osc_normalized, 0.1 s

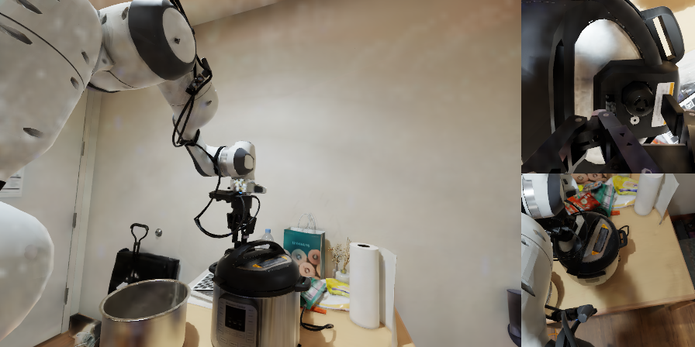R 643 44 302, 1 1 -100, 42 91 2, 48. Camera -31 -299 487, 92 38 8, 37 -93 4

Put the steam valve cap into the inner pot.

[0.000, 0.000, 0.000, 0.000, 0.000, 0.000, -0.10]
